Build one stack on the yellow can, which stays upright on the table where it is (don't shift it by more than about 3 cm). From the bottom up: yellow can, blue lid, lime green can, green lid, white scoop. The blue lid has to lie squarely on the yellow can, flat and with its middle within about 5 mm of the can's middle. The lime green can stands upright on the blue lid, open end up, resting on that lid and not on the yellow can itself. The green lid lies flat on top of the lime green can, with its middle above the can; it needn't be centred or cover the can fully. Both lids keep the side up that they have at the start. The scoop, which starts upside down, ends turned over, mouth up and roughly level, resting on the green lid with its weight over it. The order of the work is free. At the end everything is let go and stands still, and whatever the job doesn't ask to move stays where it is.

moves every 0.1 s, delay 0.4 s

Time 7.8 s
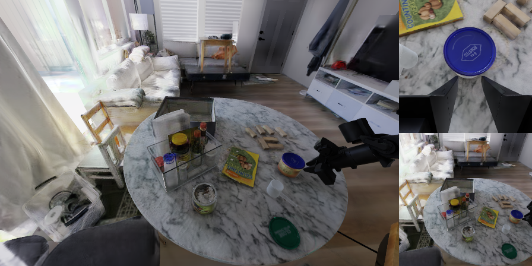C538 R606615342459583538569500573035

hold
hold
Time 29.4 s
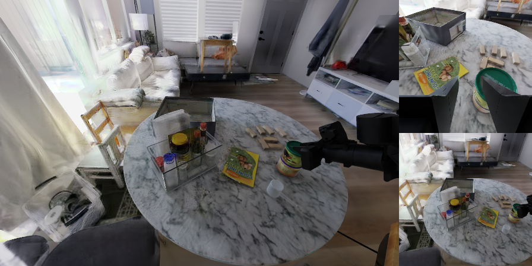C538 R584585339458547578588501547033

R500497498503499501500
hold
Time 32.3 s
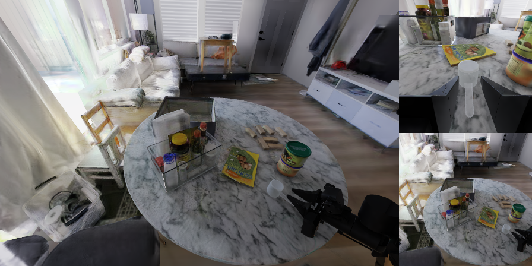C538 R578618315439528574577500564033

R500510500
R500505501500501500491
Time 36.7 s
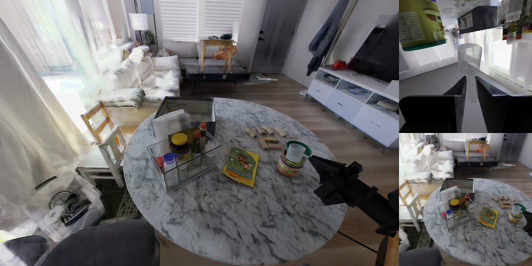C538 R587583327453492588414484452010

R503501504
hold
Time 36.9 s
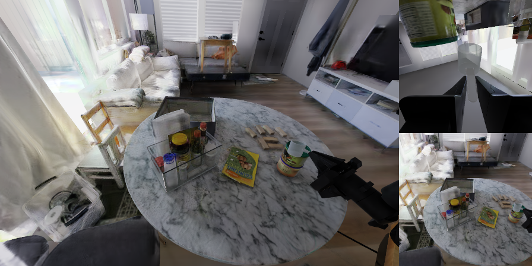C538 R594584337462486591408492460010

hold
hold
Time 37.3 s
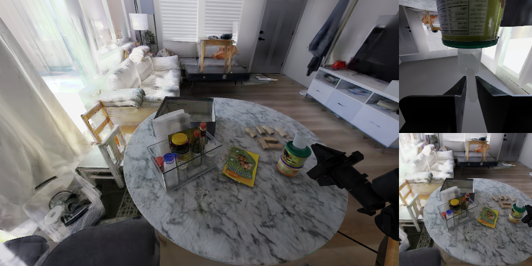C538 R599584342466484593406497466010

R500505500
R500506500
R500505500
R500505500
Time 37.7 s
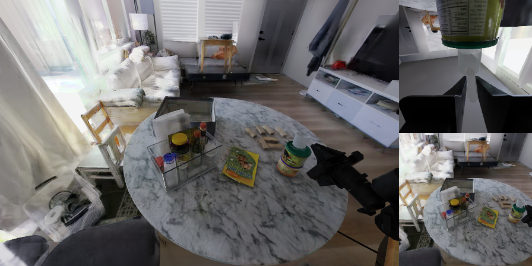C538 R599585342466483593406497466010

R500506500
R500506500
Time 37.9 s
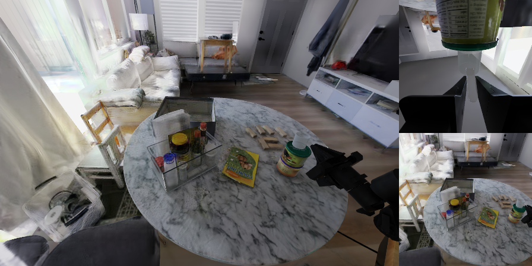C538 R599585342466483593406497465010

R500505499
R500504499
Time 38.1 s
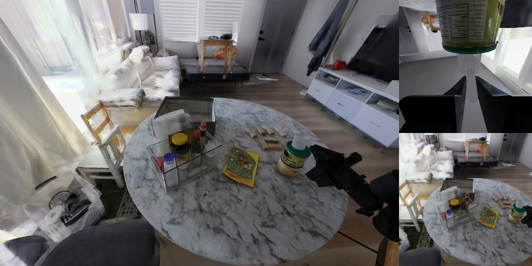C538 R599586342466483593406497465010

R500505499
R501506499
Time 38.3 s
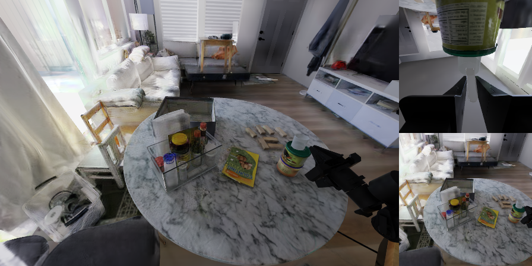C538 R599587342466483593406497465010

R501508498
R501507498
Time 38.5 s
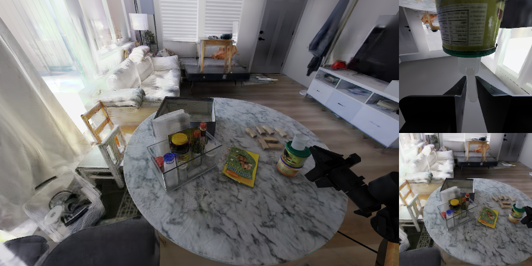C538 R599587342466482592406497465010

R500506499
R500505500
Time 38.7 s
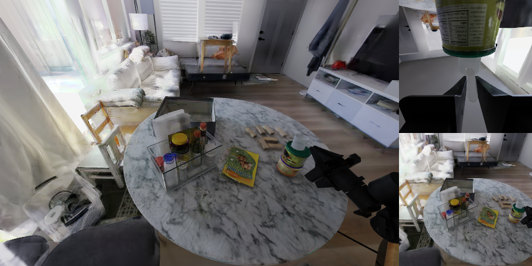C538 R599587342466482592406497465010

R500504499
R500504500
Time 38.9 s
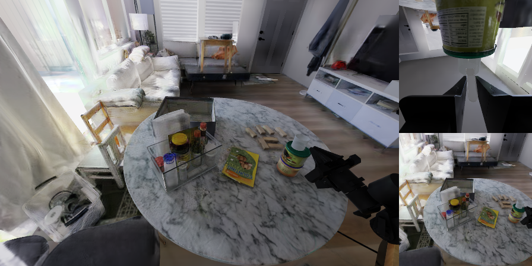C538 R599588341466481592406497465010

R500504500
R500502500
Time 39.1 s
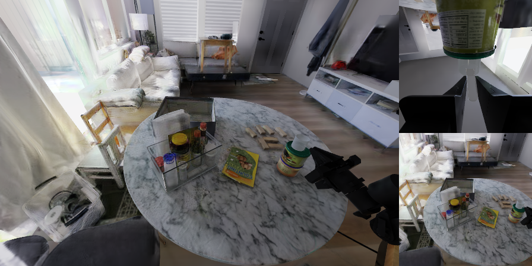C538 R599588341466481592406497465010

R500502500
hold
hold
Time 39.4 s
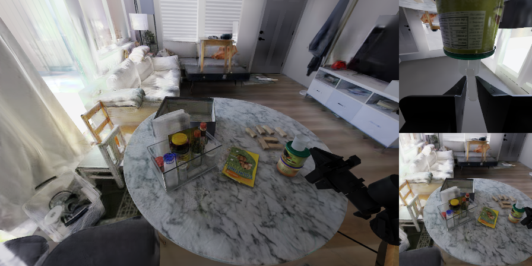C538 R599588341466482592406497465010

R500501500500500500514
R500500500500500501514
R500500500500500500509
R500496499
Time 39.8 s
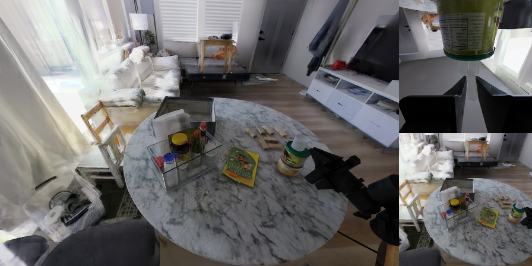C538 R599588341466482592406497465010

R500497500
hold
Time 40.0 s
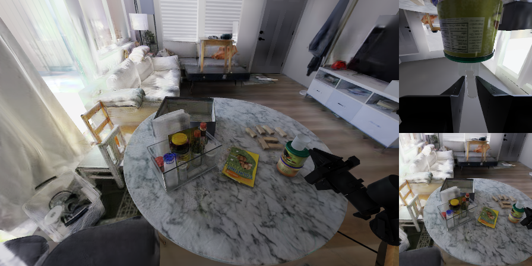C538 R599591341466485593406497465027

hold
hold
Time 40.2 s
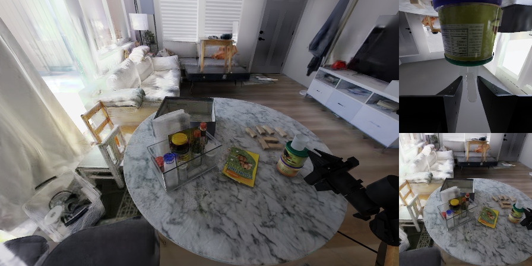C538 R599590341466484593406497465023

R501496496500500500527
R502493492500500500527
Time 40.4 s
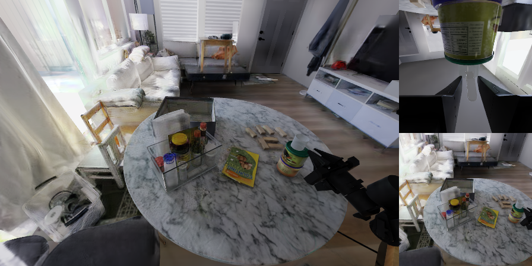C538 R599590341466484593406497465023

R507486481500500500514
R511480472
R512479470
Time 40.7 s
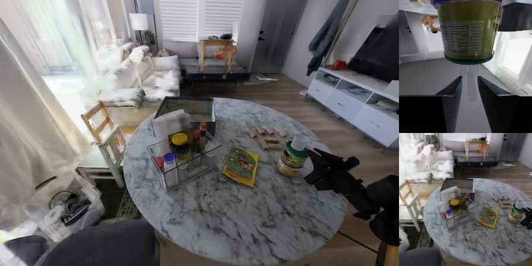C538 R599589341466483593406497465036

R510482473
R506490485
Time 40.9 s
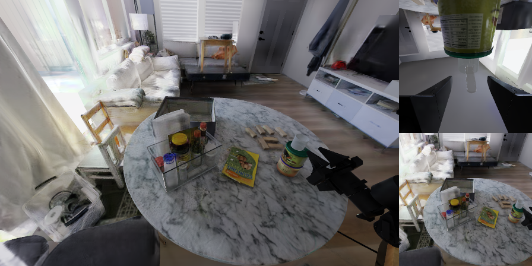C538 R600587338466483593406497465050

R502497495
hold
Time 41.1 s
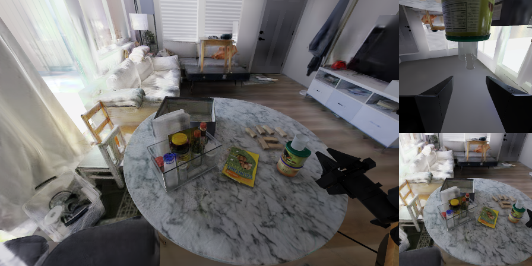C538 R602582332466483593406497465049

hold
hold
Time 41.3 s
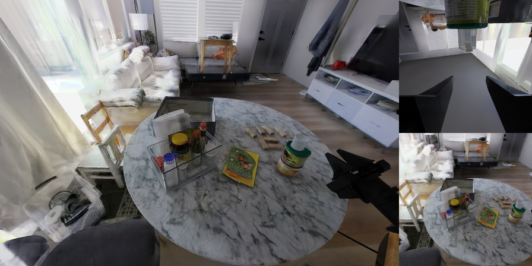C538 R604579328466483593406497465049

hold
hold
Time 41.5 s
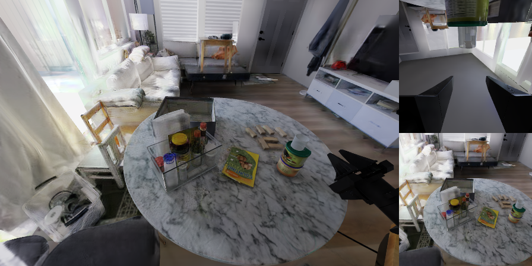C538 R604579328466483593406497465049

hold
hold
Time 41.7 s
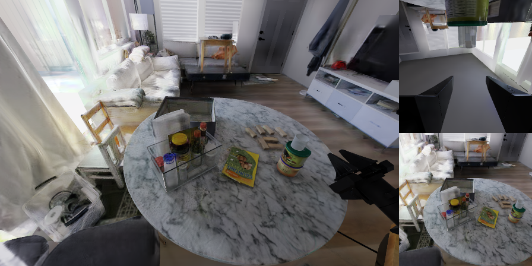C538 R604579328466483593406497465049

hold
hold
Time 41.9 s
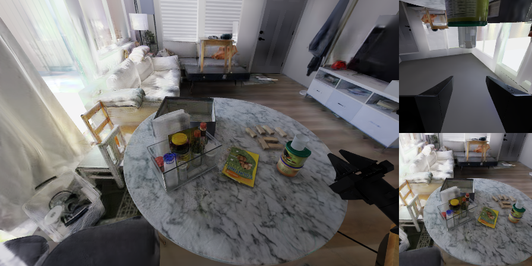C538 R604579328466483593406497465049

hold
hold
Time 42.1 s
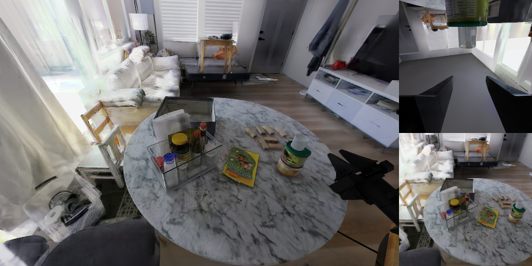C538 R604579328466483593406497465049

hold
hold
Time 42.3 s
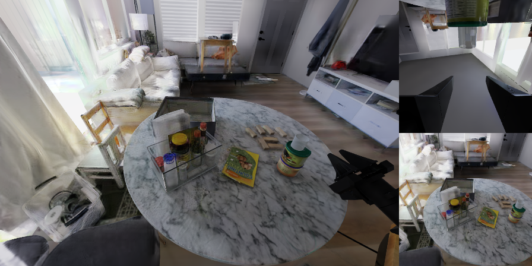C538 R604579328466483593406497465049

hold
hold
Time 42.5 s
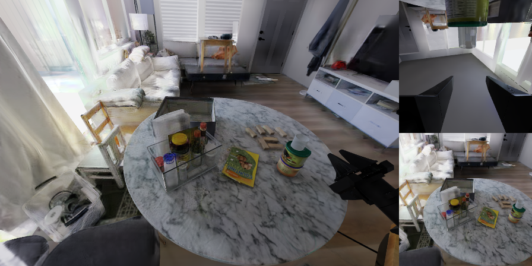C538 R604579328466483593406497465049

done
